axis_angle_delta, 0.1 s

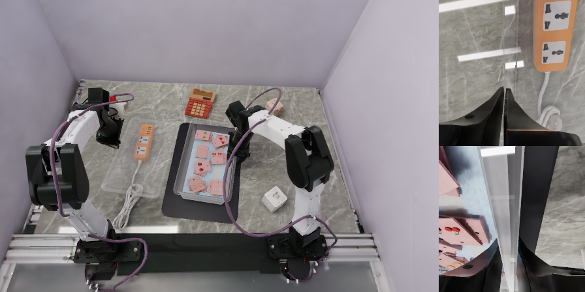R 296 -101 60, 0 15 -99, -17 -97 -15, 13. L 351 319 97, 35 -7 -93, -17 -98 1, 2. Camera -185 21 933, 53 -7 -84, -4 -100 7

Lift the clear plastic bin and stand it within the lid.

right position: 0.0 0.1 -0.5; rotation: 0.58 -0.67 -0.46 0.7; gripper: 1.3
left position: 0.0 0.0 0.0; rotation: 0.57 -0.38 0.73 0.1; gripper: 0.0
